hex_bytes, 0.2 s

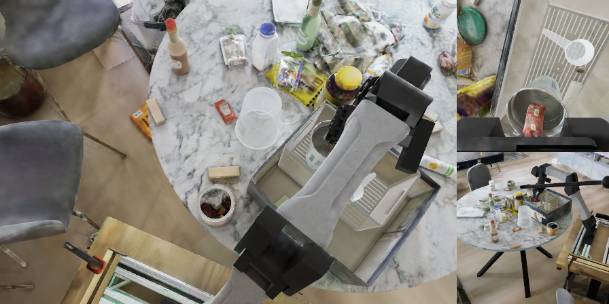R 212 594 268, 14 97 19, -41 24 -88, 22. Camera 749, 0 94 35, 100 0 0

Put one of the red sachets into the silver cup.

7F280E87A7D27EB80CC11
